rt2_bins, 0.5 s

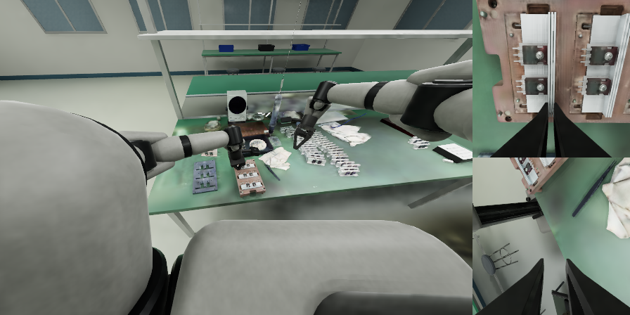R 504 -207 182, -47 34 -82, 75 -34 -57, 23. L 489 46 52, 2 -14 -99, -98 -19 1, 5. Base. Camera 62 59 567, 70 0 -72, 0 -100 0

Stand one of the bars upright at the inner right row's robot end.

0 127 132 126 129 128 130 186 131 114 162 127 116 117 255 128 128 128
